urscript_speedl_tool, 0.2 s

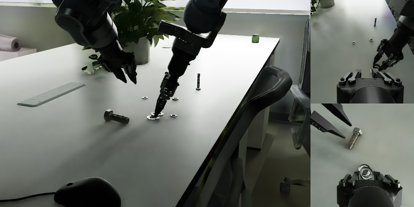R 6 335 974, -39 92 1, 4 0 100, 36. L -66 236 930, 28 71 65, 92 0 -39, 27. Camera 355, 0 31 95, 100 0 0

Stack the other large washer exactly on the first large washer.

speedl(in_tool([0.021, -0.017, 0.014, 0.00, 0.00, 0.00]), a=5) # right
rq_move(183) # right
speedl(in_tool([0.000, 0.000, 0.000, 0.00, 0.00, 0.00]), a=5) # left
rq_move(189) # left
